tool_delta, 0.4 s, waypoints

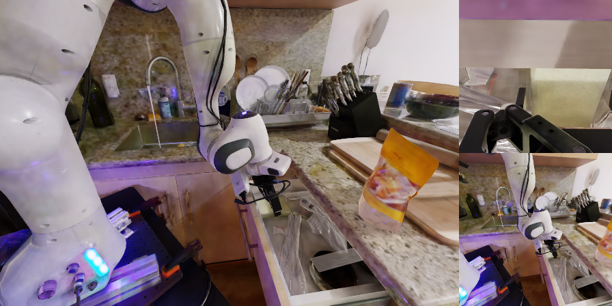R 148 464 497, 32 95 4, -13 0 99, 88. Camera 513, 0 46 89, 100 1 0

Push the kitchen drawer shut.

R491498415500506500499
